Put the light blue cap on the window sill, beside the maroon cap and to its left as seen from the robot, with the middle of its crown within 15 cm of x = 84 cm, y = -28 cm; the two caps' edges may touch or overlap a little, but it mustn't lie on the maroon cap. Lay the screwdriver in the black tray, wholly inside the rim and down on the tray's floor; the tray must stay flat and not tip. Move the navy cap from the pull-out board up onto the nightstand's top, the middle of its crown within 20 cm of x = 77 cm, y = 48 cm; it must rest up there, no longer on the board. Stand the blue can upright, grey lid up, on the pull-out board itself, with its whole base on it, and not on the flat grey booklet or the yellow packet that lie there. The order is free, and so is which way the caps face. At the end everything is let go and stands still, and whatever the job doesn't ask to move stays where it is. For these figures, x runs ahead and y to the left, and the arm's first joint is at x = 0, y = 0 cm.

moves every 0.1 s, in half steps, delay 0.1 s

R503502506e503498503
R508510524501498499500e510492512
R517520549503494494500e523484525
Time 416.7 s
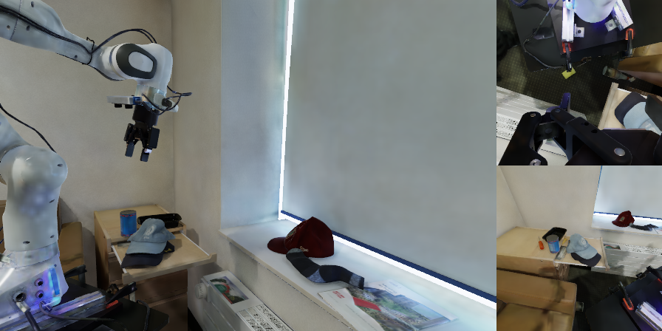C507 R421530471479597487424492564085e354457392

R525534584505488491500e538472544
R531550616505484489500e553464566
R532566645507480487500e564456590
R528582669508478486500e572456611
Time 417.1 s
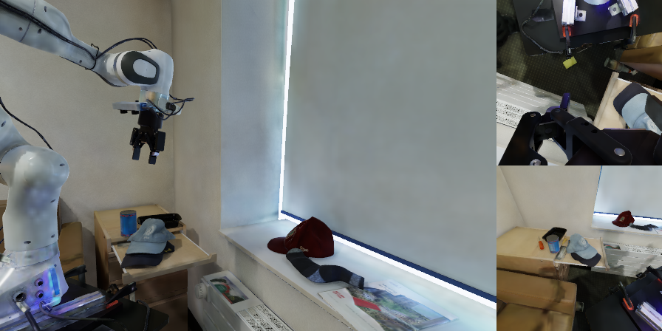C507 R424534482485598490420494560085e358454397

R519594688511474485500e576458629
R507606701512472487500e577464643
R493616707515470487500e575474657
R476624710515468487500e569486669
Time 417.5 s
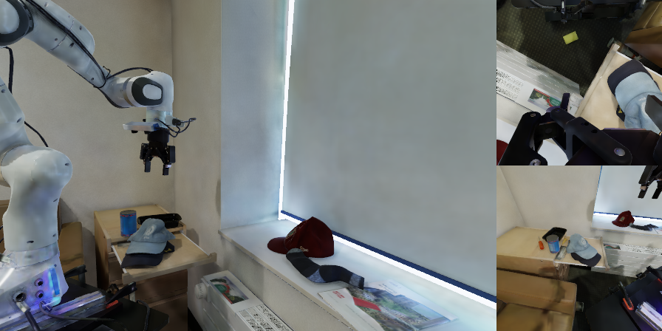C507 R426548508495600495412498548085e367449412

R459632705517466488500e561498675
R441638697517466491500e551510677
R427640684518468492500e540524674
R416638665518468495500e530534667
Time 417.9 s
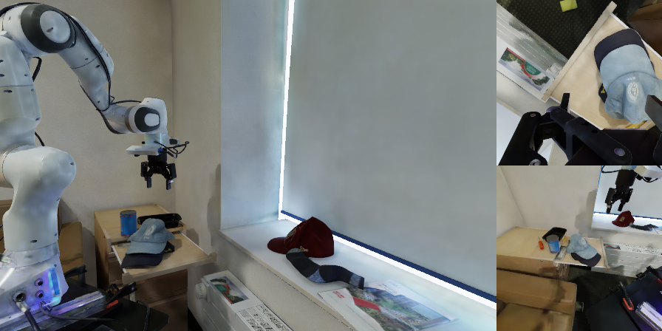C507 R418568536503600504405501533085e375448434

R410632646520470497500e521542654
R409622626518474498500e512546640
R416608605517478499500e504548622
R429590584514482500500e499544600
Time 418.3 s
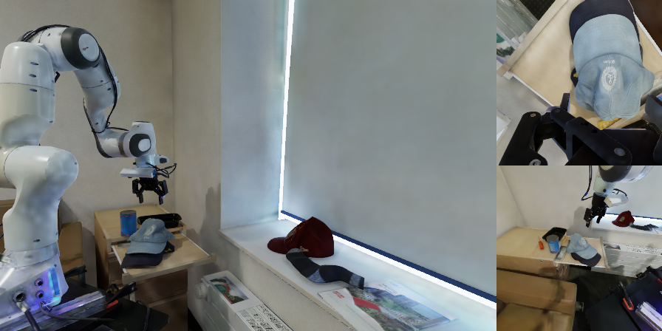C507 R402588555504599514402501518085e378453455

R446568567513486501500e498538578
R465544549510490501500e499528554
R484522534507494501500e501518531
R497506524506496500500
